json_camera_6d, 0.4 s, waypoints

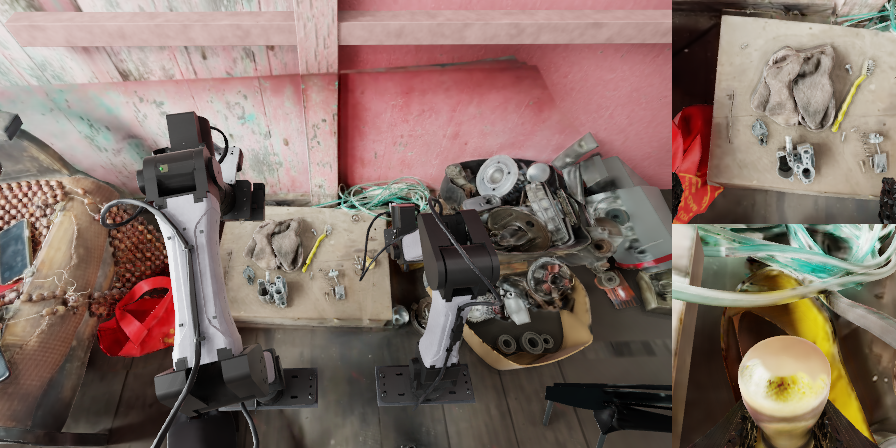R 196 32 1012, 17 -12 98, 98 -11 -18, 29. L -193 -30 658, -1 11 99, 100 -2 1, 93. Camera 872, 1 -53 -85
{"right": {"position": [0.196, 0.032, 1.012], "rotation": [-0.124, -0.987, -0.097, 0.978, -0.105, -0.178], "gripper": 0.029}, "left": {"position": [-0.193, -0.030, 0.658], "rotation": [-0.023, -0.994, 0.110, 1.000, -0.022, 0.009], "gripper": 0.093}}

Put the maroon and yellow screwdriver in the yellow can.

{"right": {"position": [0.195, 0.015, 1.018], "rotation": [-0.130, -0.981, -0.146, 0.977, -0.102, -0.185], "gripper": 0.044}, "left": {"position": [-0.193, -0.030, 0.658], "rotation": [-0.023, -0.994, 0.110, 1.000, -0.022, 0.009], "gripper": 0.094}}
